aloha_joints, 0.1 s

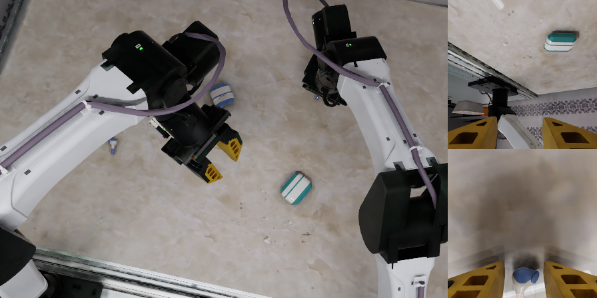R joints 20 146 126 -58 9 36, 514 -143 13, 25 -8 -97, -29 -96 0, 27. L joints -30 112 100 -77 41 -91, 272 22 177, -31 -58 -76, 88 -48 1, 29. Camera 151 -7 779, 24 6 -97, 21 -98 -1
[-0.532, 1.955, 1.747, -1.340, 0.723, -1.585, 0.31, 0.351, 2.553, 2.207, -1.014, 0.155, 0.630, 0.29]

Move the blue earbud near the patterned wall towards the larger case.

[-0.532, 1.955, 1.747, -1.340, 0.723, -1.585, 0.30, 0.351, 2.553, 2.207, -1.014, 0.155, 0.630, 0.22]
